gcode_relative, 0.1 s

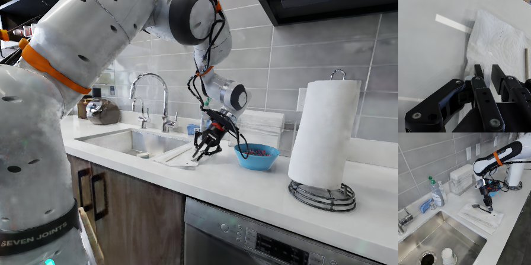R 489 149 197, -65 10 -75, -43 76 48, 19. Camera 19 -429 460, 62 75 -21, 78 -63 3

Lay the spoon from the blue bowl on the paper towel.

G91 G1 X-0.4 Y-0.2 Z0.1 A0.0 B0.0 C0.0 S17.9
